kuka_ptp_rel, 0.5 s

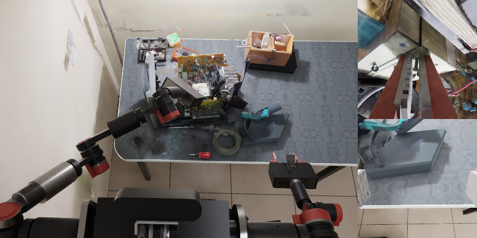R joints 66 -70 -70 -135 27 64 1, 308 -415 201, 76 -2 -65, -1 -100 2, 70. L joints -135 -114 150 -53 -14 60 153, 573 -86 210, 46 -41 -79, 63 78 -4, 4. Camera -39 -47 1383, 38 2 -92, 2 -100 -1

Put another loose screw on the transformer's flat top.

L: PTP_REL {A1 -0.14, A2 -0.10, A3 0.00, A4 0.10, A5 0.06, A6 -0.16, A7 0.14}
L: GRIP(17.6)
